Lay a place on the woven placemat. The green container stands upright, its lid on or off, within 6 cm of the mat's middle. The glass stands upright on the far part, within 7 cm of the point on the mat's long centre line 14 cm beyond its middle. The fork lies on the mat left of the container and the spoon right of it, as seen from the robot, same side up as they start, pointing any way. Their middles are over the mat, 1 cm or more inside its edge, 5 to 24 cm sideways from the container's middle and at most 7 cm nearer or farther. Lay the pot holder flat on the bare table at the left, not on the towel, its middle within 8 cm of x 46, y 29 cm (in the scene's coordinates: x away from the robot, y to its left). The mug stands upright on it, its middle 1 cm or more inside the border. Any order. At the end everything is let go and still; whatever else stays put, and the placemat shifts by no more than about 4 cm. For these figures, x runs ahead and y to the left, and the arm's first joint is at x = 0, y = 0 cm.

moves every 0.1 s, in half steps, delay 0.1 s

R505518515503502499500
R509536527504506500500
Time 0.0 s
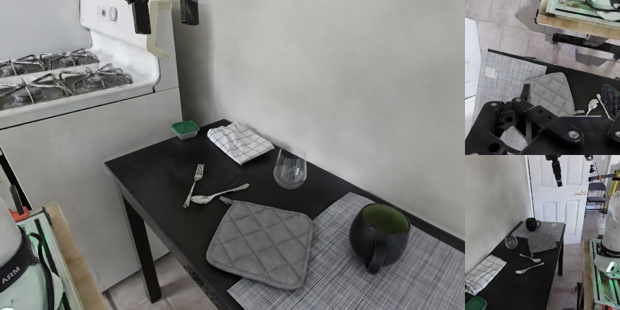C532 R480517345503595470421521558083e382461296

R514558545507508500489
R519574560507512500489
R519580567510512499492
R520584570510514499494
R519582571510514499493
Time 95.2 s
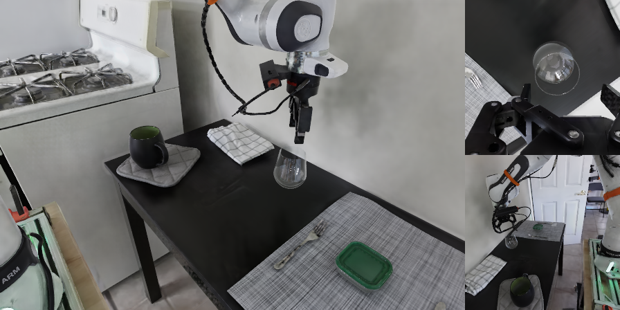C532 R542590412500600500503500600083e456474346

hold
R498512499500484500500
R498524496500466500500
R496536495500452500500
R497544498502444501500
R497546501504442500500
R501546503506440499500
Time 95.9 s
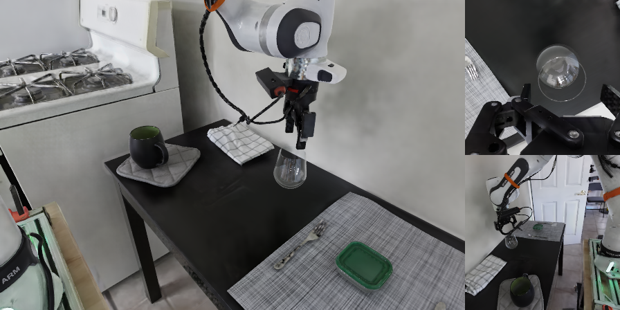C532 R541595411498600497479503598083e457476346

R504548505507454497500
R504550505507466497500
R503548507507480497500
R501546506507488497500
R501540506507492497500
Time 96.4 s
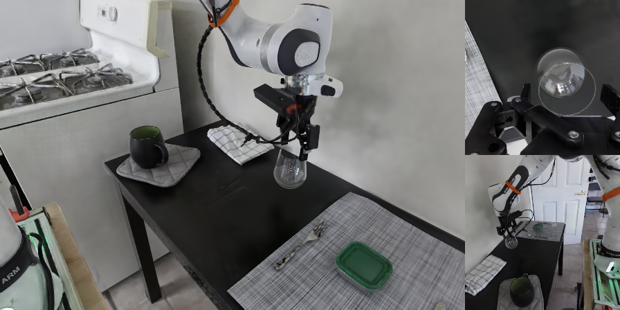C532 R541604411498600497461502592083e461479347

R501536506508494495500
R503524507508494495500
R502514504508494495500
R502506504507494497500
R501500503507494497500
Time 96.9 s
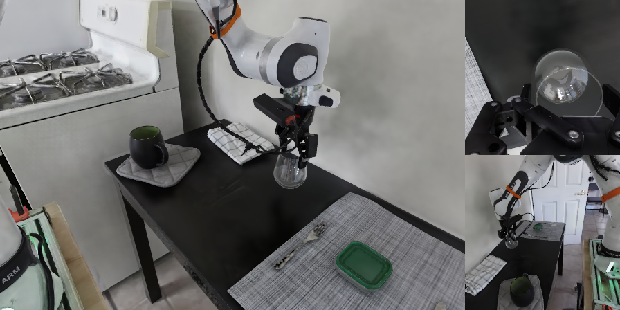C532 R541608411498600497460502592083e463481348

R501500503507496497476
R501498503507496497476
R499500502505496496480
R496500500504498498483
R494500498503498499483
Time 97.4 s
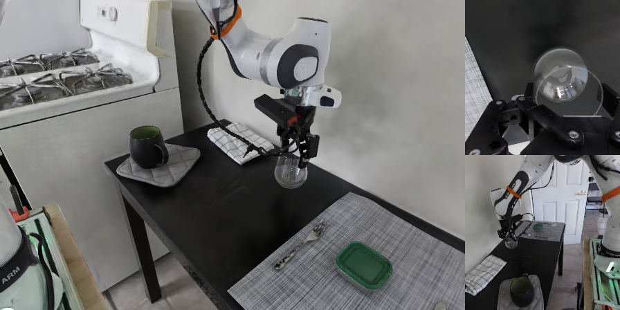C532 R542608412500600499459500591076e463481347

R492500497500500500483
R492492497
R494482498
R494460498
R497438498
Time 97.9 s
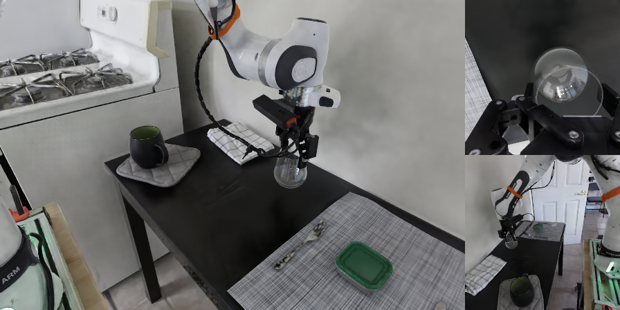C532 R541608412500600500458500591076e462480347

R498422499
R498412496
R494424494
R493438493
R492458495
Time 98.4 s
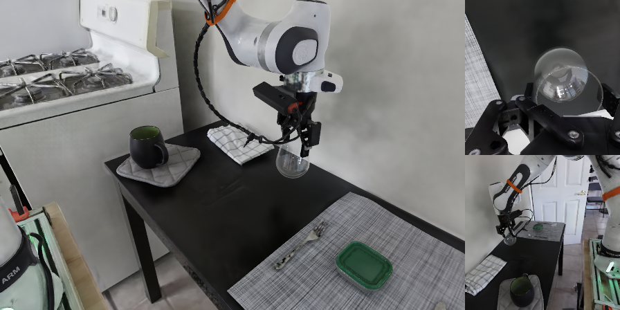C532 R542598412502600500458501591076e459477345

R492472495498502506490
R490478496498502506490
R490480496498502506490
R492480497498502506490
R492478497498502506490
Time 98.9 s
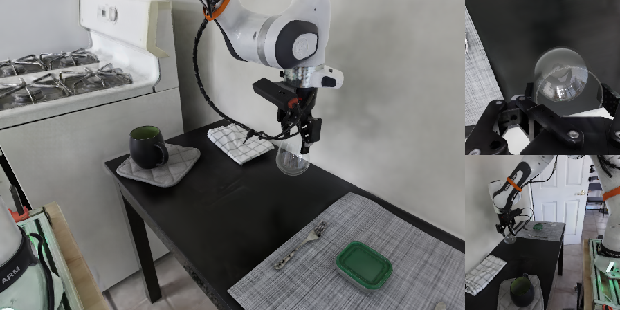C532 R542597411502600500458501591076e458476345

R496478500
R499482502
R503490502
R505498503
R505504503
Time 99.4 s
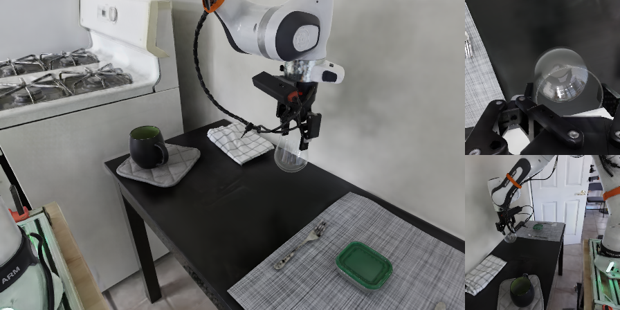C532 R541594411500600499458501591076e457475344

R503506502
R503508502
R505508503
R505508503
R505506503
R503504502
R503502502
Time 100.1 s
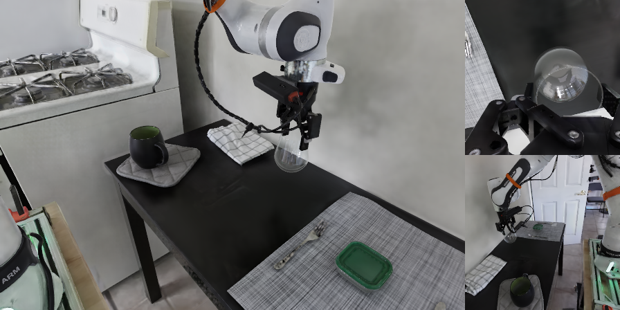C532 R541594411499600499459500591076e457475344

hold
hold
hold
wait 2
R515500484
R530500467
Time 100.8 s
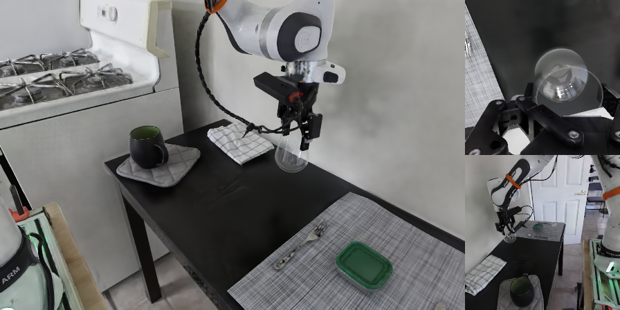C532 R542594411500600499458500591076e458476344

R549500449
R563502436
R566502433
R566502433
R567502436
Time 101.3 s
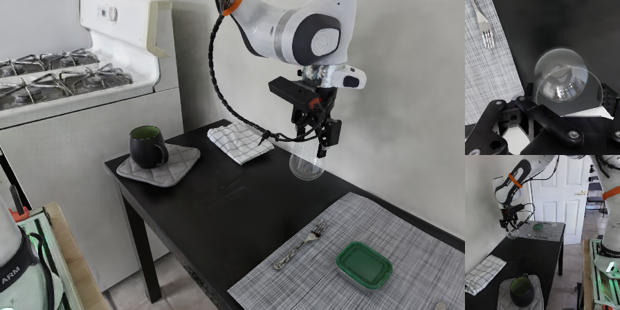C532 R552594400500600499459501591076e461477342

R564502441
R564502441
R567502440
R565502442
R568502439
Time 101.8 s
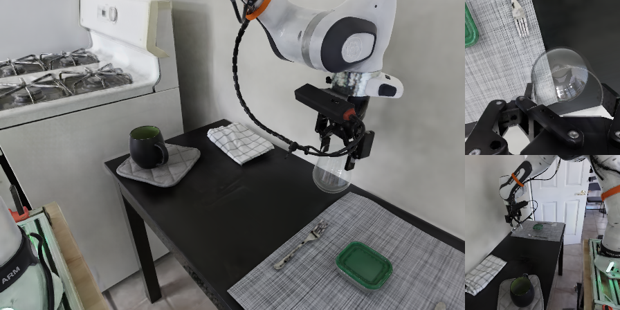C532 R564594387500600499458501591076e466480338

R570504438
R569504440
R569504440
R572506439
R571506441
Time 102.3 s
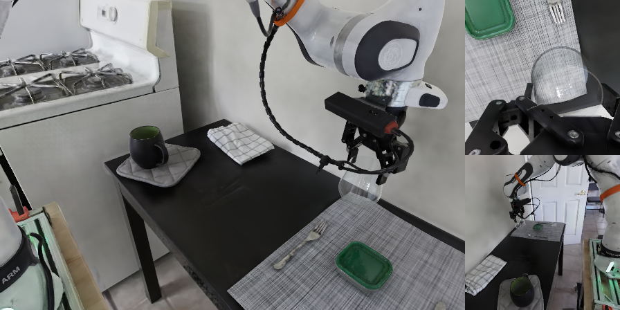C532 R576594375500600499458501591076e471485335

R572510439
R574512440
R573514442
R567524448
R559530457
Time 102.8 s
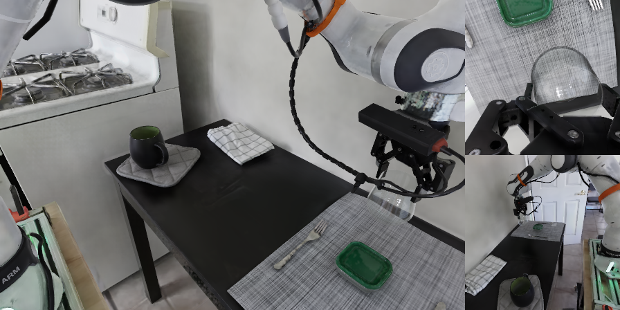C532 R588596362500600499458501591076e477493332

R548530469
R532534483
R522532495
R513528499
R509524501
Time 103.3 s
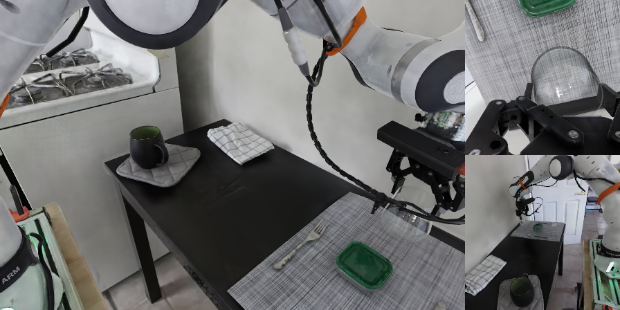C532 R593602358499600499458501591076e482500331

R509520501
R509518501
R512512500
R512514500
R513516501
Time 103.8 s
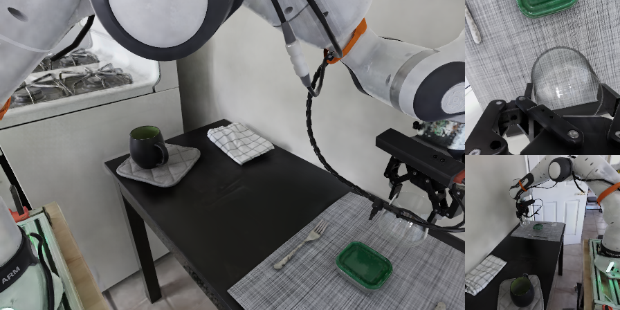C532 R592605358498600499458500591076e483502331

R513516501
R513512501
R513508501
R515504502503500495490
R515502502502500494490
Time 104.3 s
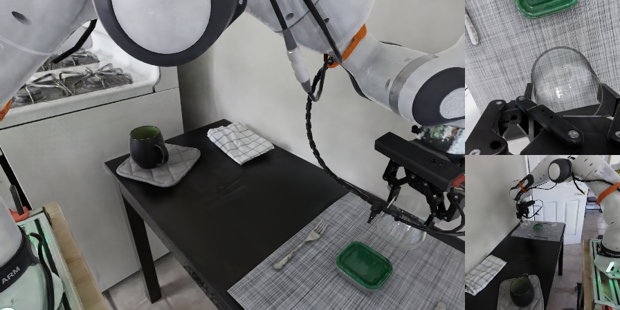C532 R592607358497600499458500591076e483503331

R515502502502502494514
R512502500500502496507
R508504498502502497507
R504504498
R501506498
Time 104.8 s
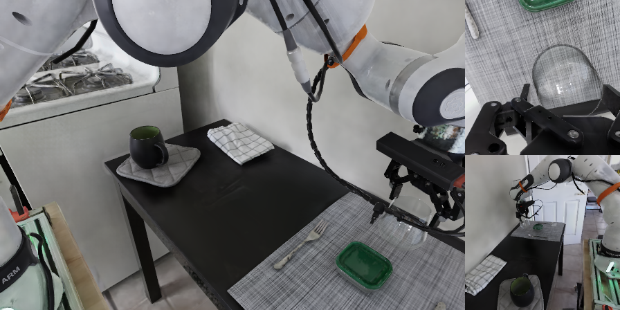C532 R594606359500600500458500591083e483503331

R497506498
R497504498
R497502498
R496502500
R497500501
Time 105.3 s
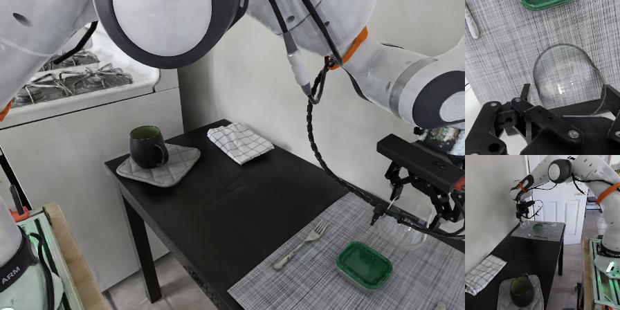C532 R594607358500600500458500591083e483502331

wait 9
R497472501
R498446499
R498400499
R494364498
R483338496
R477328495498500506500
R466342490498500506500
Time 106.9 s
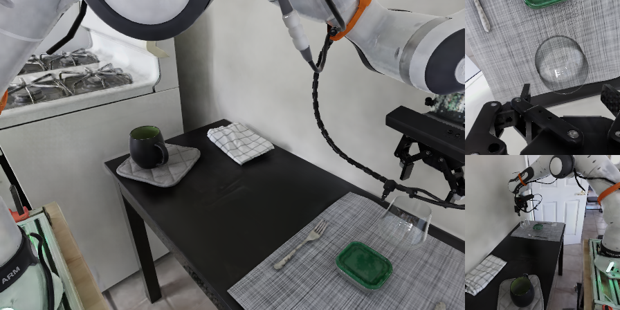C532 R595587359502600501459500591083e479495330

R456360486498500506500
R449408484498500506500
R443448482497498508500
R441480481497498508500
R443494482497498508500
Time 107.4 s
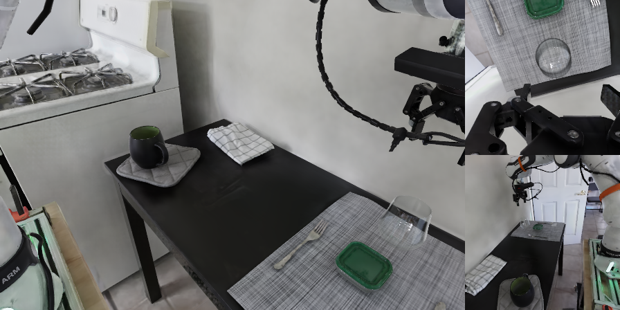C532 R590569358502600501459500591083e473486329

R450494485498498506500
R463492488
R469490490
R471490489
R471492489
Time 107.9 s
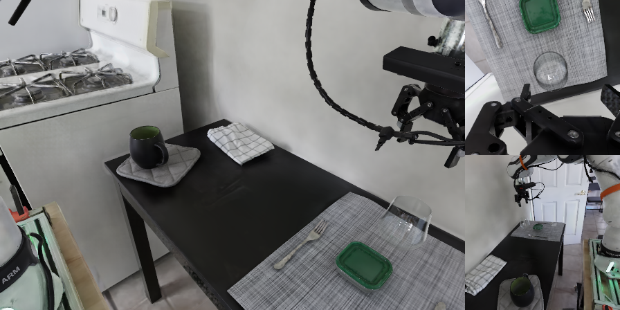C532 R585569356500600500459500591083e470481329

R471492489
R478490490
R484490492
R487490494
R492492495
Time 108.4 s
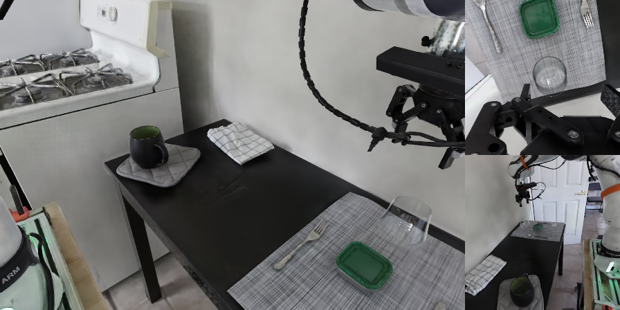C532 R582569356500600500459500591083e468479328

R492492495
R493492496
R493492496
R495494497
R498496499
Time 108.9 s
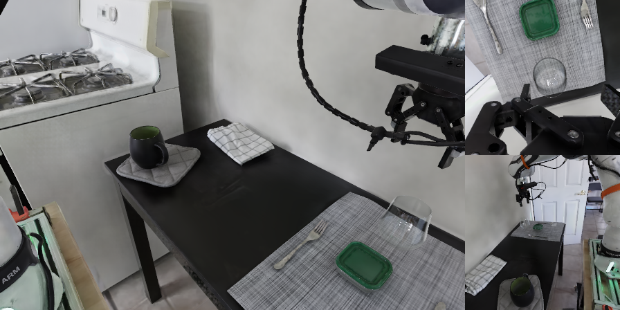C532 R582568355500600500458500591083e467478328

hold
hold
hold
hold
hold
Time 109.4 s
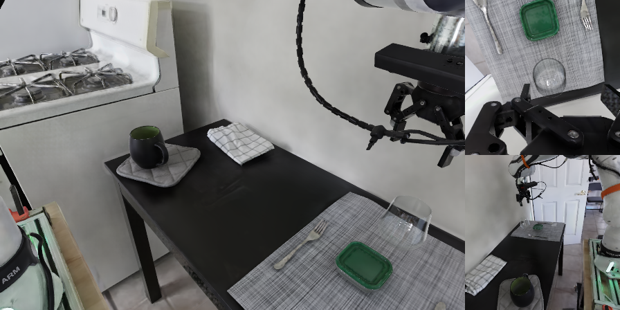C532 R581568355500600500458500591083e466478327

hold
hold
hold
hold
hold
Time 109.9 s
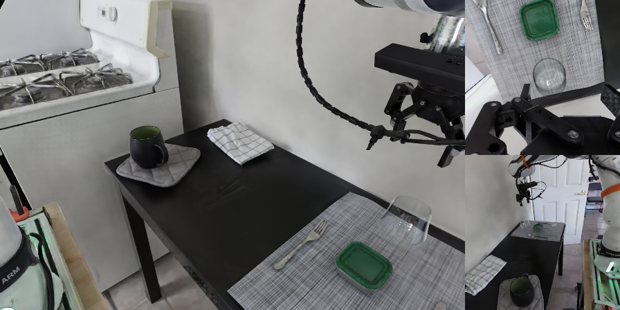C532 R581568355500600500458500591083e466478327

hold
hold
hold
hold
hold
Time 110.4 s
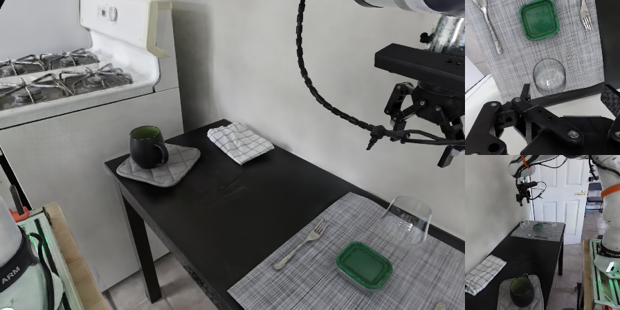C532 R581568355500600500458500591083e466478327

done
